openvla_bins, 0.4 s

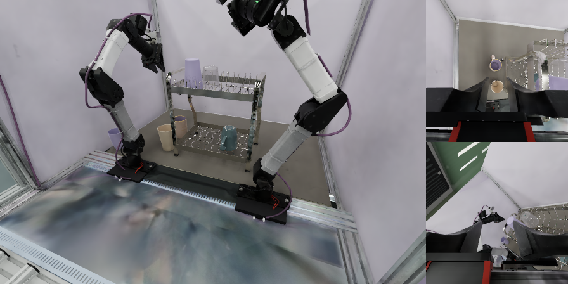R 48 -415 604, -24 -67 70, 62 45 64, 80. L -262 -359 946, 37 16 91, 92 3 -38, 43. Camera 584, 0 -86 -51

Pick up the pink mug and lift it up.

128 128 128 128 128 128 223 126 156 160 100 101 126 118
